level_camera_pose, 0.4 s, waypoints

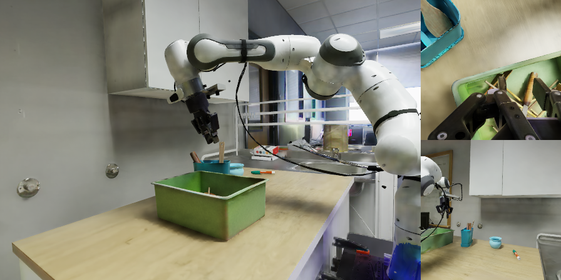R 5 53 856, 35 93 11, 54 -10 -83, 38. Camera 292, 0 6 100, 100 4 0
R501513464535593511554490417038

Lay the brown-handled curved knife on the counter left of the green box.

R501527452521597489526484405038
